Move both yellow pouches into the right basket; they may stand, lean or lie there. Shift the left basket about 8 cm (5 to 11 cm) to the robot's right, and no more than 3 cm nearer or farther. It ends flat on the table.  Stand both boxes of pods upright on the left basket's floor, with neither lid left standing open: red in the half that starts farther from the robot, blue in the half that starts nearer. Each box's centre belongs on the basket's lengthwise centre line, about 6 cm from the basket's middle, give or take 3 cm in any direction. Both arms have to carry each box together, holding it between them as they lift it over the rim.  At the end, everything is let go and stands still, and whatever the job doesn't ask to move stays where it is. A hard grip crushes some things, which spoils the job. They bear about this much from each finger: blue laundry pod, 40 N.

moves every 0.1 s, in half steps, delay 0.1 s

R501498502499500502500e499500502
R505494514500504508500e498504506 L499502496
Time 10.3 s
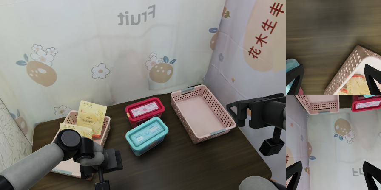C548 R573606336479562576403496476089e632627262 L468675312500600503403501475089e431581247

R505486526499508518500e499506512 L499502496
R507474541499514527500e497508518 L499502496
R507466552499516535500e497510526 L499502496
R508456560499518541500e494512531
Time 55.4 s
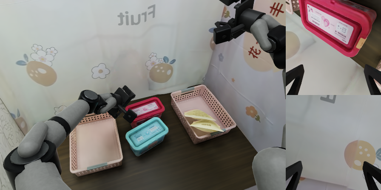C548 R561569404446511584472404494089e615626305 L485667386539577551436562455089e450592285

R437606580503482482500e468490533
R416630564500476477500e464488532
R405652545497470472500e462486531
R397670520494464469500e463484529
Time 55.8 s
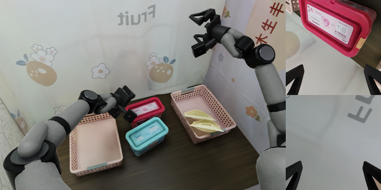C548 R547594419437519575460409489089e609624311 L485667386539577551436562455089e450592285

R400682494488460468500e464482527
R411682468486458467500e464480525
R431674450484458467500e465480522
R452660439482460468500e468482518
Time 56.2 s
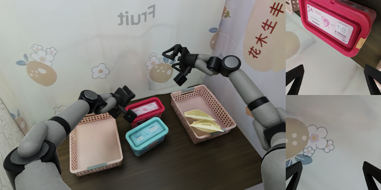C548 R527638414425545549441421483089e601621316 L485667386539577551436562455089e450592285

R472636434481466472500e473482515
R487606441483472477500e478486511
R498576454488480482500e483488508
R499542473492488490500e488492505
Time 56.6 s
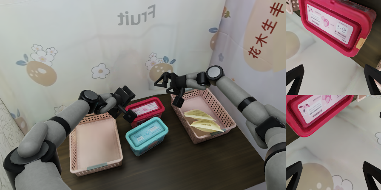C548 R523663402427563528432430479089e597619319 L485667386539577551436562455089e450592285

R497512487497494497500e493496504
hold
R500496500
hold
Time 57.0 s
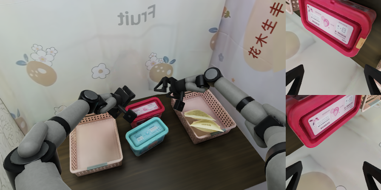C548 R523665401427564525431431478089e596618319 L485667386539577551436562455089e450592285

hold
hold
hold
R498522499 L506520502
R496544499 L510540503
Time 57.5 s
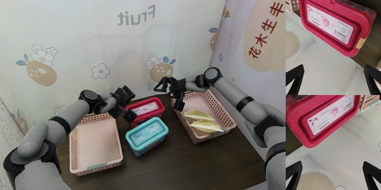C548 R523665401427564525431431478089e595619319 L485667386538577552436562455089e450593286

R491558495 L515554504
R487562494 L520556503
R487550494 L517542505
R483534495 L517532507
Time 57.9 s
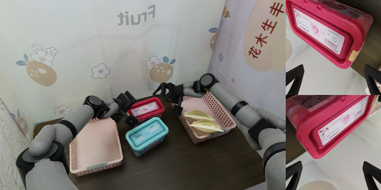C548 R522675400427564524431431478089e593622319 L487678386538577550435561455089e452598288

R483528495 L516526509
R483530495 L518526509
R485530494 L518526509
R486536492 L516526509
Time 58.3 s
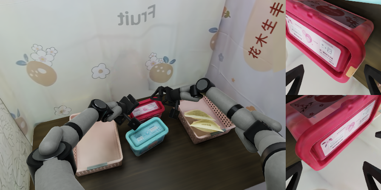C548 R519679400427564525431431477089e591625319 L489683387538578550435561455089e454602290

R484524491 L518514509
R479510492 L522504510
R477504492 L525498513
R472500490 L523498515
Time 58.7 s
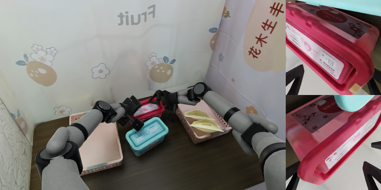C548 R517683399428565525431431478089e590627319 L493685388539577551435562455089e456604292

R478478490 L518476509
R482454489 L522452504
R485432494 L522428504
R485424494 L520412510
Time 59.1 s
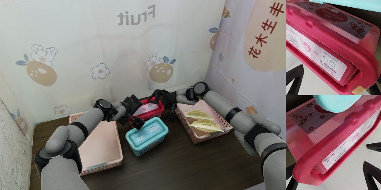C548 R516678398429566526430432480089e593625318 L492681388536579550435560453089e456601291

R483418493 L520410510
R484422491 L519414505
R480426488 L516416502
R475424487 L511416499503504497500
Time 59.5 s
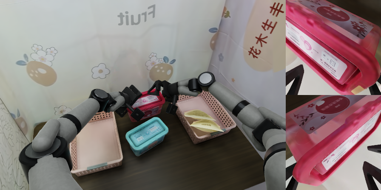C548 R516664398429565526430432480089e596620318 L492667389536578551435560453089e453593288

R465446484 L504440495504502499500
R463470484499496502500 L499462496
R464486482 L502478494
R467488485498496501500 L505482495503502497500
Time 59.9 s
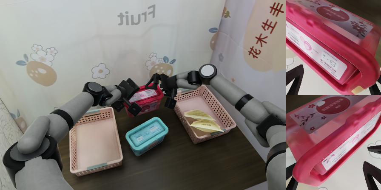C548 R513657397429566526429432479089e597616319 L488660389535578552434560454089e451588286

R470488488 L509482496
R474488491 L511480499505502497500
R474488491 L513480499
R474488489 L513480499
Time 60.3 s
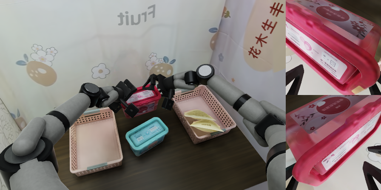C548 R510657396430567525429433479089e596616319 L486659387534578552434559454089e450587284

R474488489 L512480501
R475486491 L512482501505502497500
R479488492 L516484500
R481488493 L520486501
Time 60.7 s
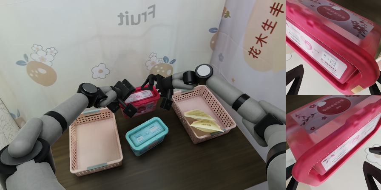C548 R509656395430567524429433479089e596616320 L485658387534578553434560454089e449587283

R483492493 L520486503
R483490493 L520486503
R483490493 L522486504
R483492493 L520488503
R484492491 L518490503
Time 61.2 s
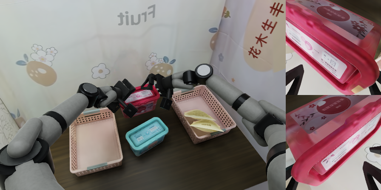C548 R509656396430567525429433479089e595616320 L485658387534578553434560455090e449586283

R484492491 L518492503
R484492491 L516492502
R453494481497498503500 L489490493504500499500
R426494474495496503500 L462492481508498502500
R427490470497494503500 L462494486508498502500
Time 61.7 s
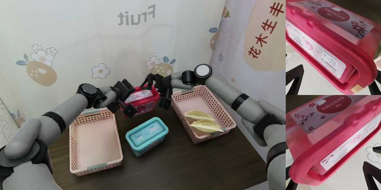C548 R506657395431568525428434481089e594616320 L483658385533577554434560456090e448586282

R427486472497494503500 L460492487508498502500
R426488474 L464490482508500502500
R435490474497496503500 L469494483506500502500
R429490470496496505500 L462494486508498502500
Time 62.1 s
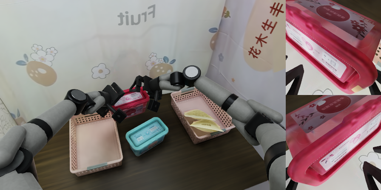C548 R493657391431569523427434481090e588617322 L470658381528576559433559456090e444583276

R425490471497496503500 L461492483510500503500
R433490471497496503500 L469494485506500502500
R431488471495496503500 L462492486505498504500
R426490474 L463492484509500505500
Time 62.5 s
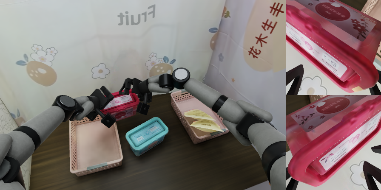C548 R484657388432570522426435482090e582619323 L461657378525574562432559457090e441582271

R435490474497496503500 L469494485508500502500
R430490468497494503500 L465496484506498502500
R428492474496496499500 L463494484508500502500
R435492472 L471496486506500502500
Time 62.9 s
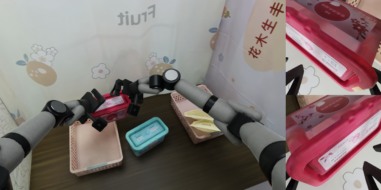C548 R474657385433572520425435483090e576619324 L451657374521572566431559459090e439581267

R430488468 L464494486508498502500
R427492472498498501500 L461494485510500503500
R436492470 L471498486
R432494469497496503500 L466506487506498502500
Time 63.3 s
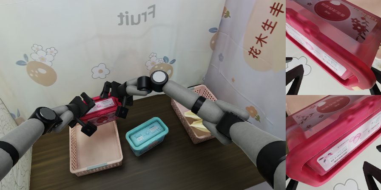C548 R464657382434573519425436483090e568619324 L442657371518570569429558459090e437580263

R428504474 L463514484508498502500
R434526470497496503500 L469538485
R450540470497494503500 L482558489502500501500
R474548482497496503500 L507566498
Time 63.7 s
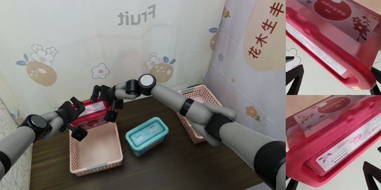C548 R454661380435573519424437483090e560620323 L432661368513567573429558460090e436582262

R485556486 L518568501
R483554485498496506500 L518564503
R482550483498496506500 L514560502
R482528481497496503500 L514538504
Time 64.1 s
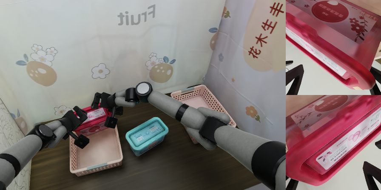C548 R454672380435573520424437483090e557622322 L433672367514567573428558460090e436588265

R484518483 L513530506
R483520485499496504500 L512526509e495530505
R481512485498496506500 L512518509e494526500
R481508485498496506500 L515524500
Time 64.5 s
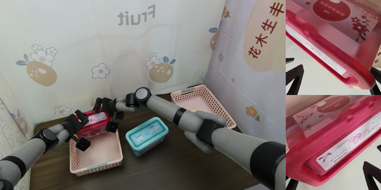C548 R455679380435574520424437484090e555624321 L433678368514567573428558461090e435593266

R481508485498496506500 L516528496
R483506487498496506500 L516520502
R491496489496496505500 L508508502
R494490492496496505500 L502500501
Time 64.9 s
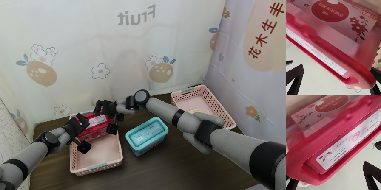C548 R455682379435574519424437483090e554624321 L433683367514568572429558460090e435595266

R495488495 L499498502
R499492498 L496500499
R501494498 L492500498e491510489
R502494499 L493502496e489512487
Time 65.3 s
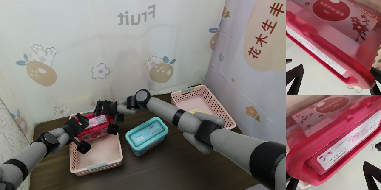C548 R455682379434573517425436483090e554624321 L432681368516566573429559462090e435596266

R504492499 L490506491
R506492502 L492510485
R508498502 L491508489
R504502501 L494506492
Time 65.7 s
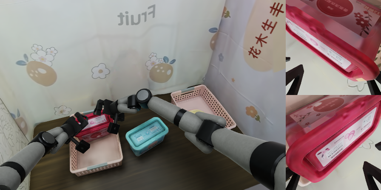C548 R455680379433572517426435483090e555625321 L432680367516566574429559463090e434597265

L493508494
R504502501 L495508495
R504500501 L493506494
R506502502 L491506494
L495506495
L495504496
L495504496
L497504497
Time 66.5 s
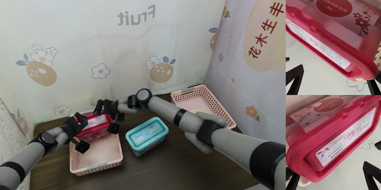C548 R455680379433572516426435483090e555625321 L432681367516566573429559462090e434597265

L496502499
L498502499
R507492504 L493492496
R515482506 L485482494
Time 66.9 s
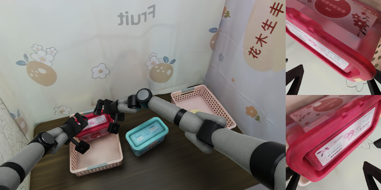C548 R455679379432572516427434483090e556624321 L432681366516567573429559462090e434596264

R518472509503502497500 L481468493499500502500
R520464512504500495500 L485454496499500504500
R509452506509500484500 L491440502494500515500
R501444502513500475500 L501434504490500522500
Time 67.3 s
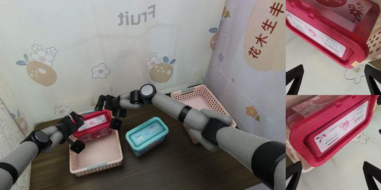C548 R459674380434573517425437483090e559623322 L428676365513569571427555460090e433593262

R492444498513500476500 L508436508492500521500
R492450500511500482500 L508444510495500517500
R498480501507502489500 L503472503497500510500
R496494499 L502490499
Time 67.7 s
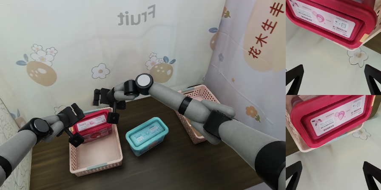C548 R458662381445580524416450477090e559616324 L429665366503574567420542458090e434584260

R499508498
R500508500
R500506500 L504498499
R500506500 L504498501
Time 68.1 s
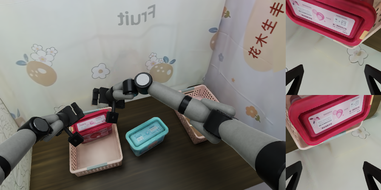C548 R458662381446580524416450478090e559616324 L429665366503574567420542458090e434584260

R500506500
hold
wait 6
R514502504500496500500e508498502
R549512511499490502500e532498505
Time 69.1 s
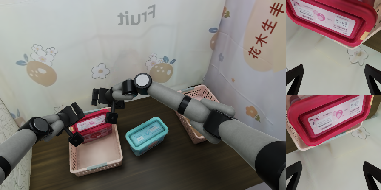C548 R458663380446581523416450477090e562616324 L429665366503574567420542458090e434584260

R599520517499480504500e567494506
R658528522496476501500e600490505
R694524509492474500500e618482499
R709508493485476500500e623472488
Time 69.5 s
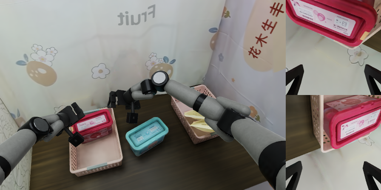C548 R478667381441580512422447467090e572614324 L429665366503574567420542458090e434584260

R711500472480478499500e617466480
R692490463478482498500e602464476
R653478463479488501500e579468476
R598480477487494501500e548478482
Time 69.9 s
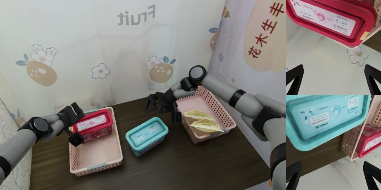C548 R521668373441580490427442465090e594609321 L429665366503574567420542458090e434584260

R538486490496496501500e521490493
R507492496
R499492498
R498492499
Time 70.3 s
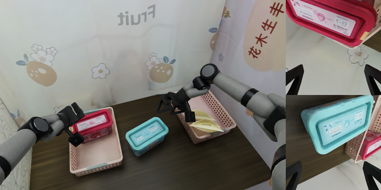C548 R525667372442580488427441465090e598607319 L429665366503574567420542458090e434584260

R498490499
R499492498
R501494498
hold
hold
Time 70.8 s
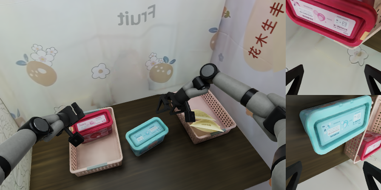C548 R525667372441580487428441464090e598607319 L429665366503574567420542458090e434583260

L524498504501502496500e503496503
L585490515505504489500e510488509
L662482521509508482500e519478515
L725478511509510475500e527470524
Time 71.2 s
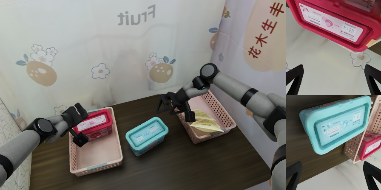C548 R525667372441580487428441464090e598607319 L443664366509572569423548459090e436581261

L730488478501506473500e532462525
L695504439491498479500e535458522
L647516418485494488500e535460516
L599518419485492496500e530466512
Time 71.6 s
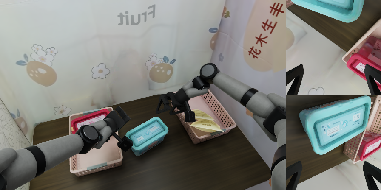C548 R525667372441580487428441464090e598607319 L484666355521573564431558456090e442575265

L552512446490494499500e519478507
L520504481e509490505
hold
L497498503
